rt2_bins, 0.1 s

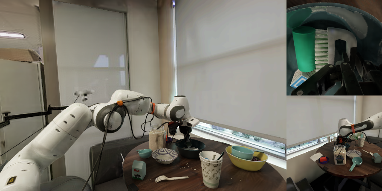R 812 90 26, 21 3 -98, 55 82 15, 18. Camera 167 -568 416, 45 89 -5, 89 -45 -4

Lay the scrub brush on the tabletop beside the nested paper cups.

0 128 129 135 128 128 129 255
